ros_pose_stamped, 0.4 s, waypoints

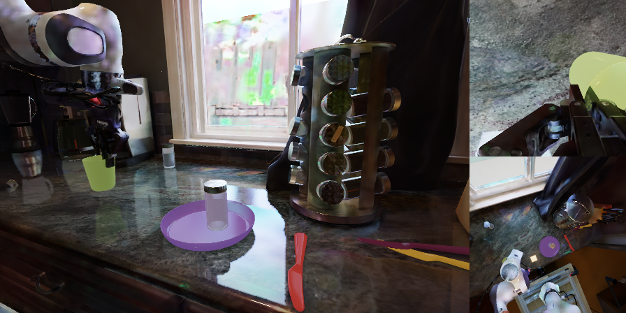R 383 158 105, 0 12 -99, 4 99 12, 3. Camera -36 -393 252, 88 41 -23, 42 -91 -3
pose: {position: {x: 0.3833, y: 0.1581, z: 0.1049}, orientation: {x: -0.019, y: -0.998, z: -0.060, w: 0.001}}
gripper: {position: 0.0034}

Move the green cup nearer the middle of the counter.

pose: {position: {x: 0.3802, y: 0.1490, z: 0.0859}, orientation: {x: -0.017, y: -0.998, z: -0.062, w: -0.003}}
gripper: {position: 0.0001}
